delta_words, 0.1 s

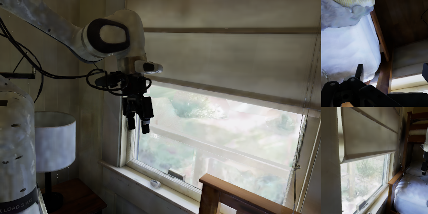R -46 225 617, 18 98 -13, -53 21 82, 88. Camera 560, 2 22 97, 100 -9 0

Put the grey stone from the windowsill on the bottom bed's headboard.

R right 44 down 18 away 64 tipaway 2 ccw 5
